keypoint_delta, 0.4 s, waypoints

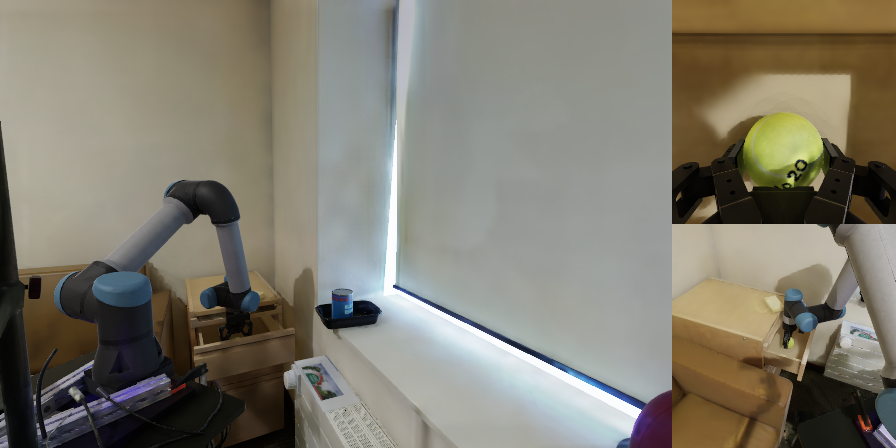R -416 685 1324, 1 100 0, -90 0 -44, 61. Camera 531, 0 13 99, 100 -1 0

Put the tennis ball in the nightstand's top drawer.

R499502500465500481536499516
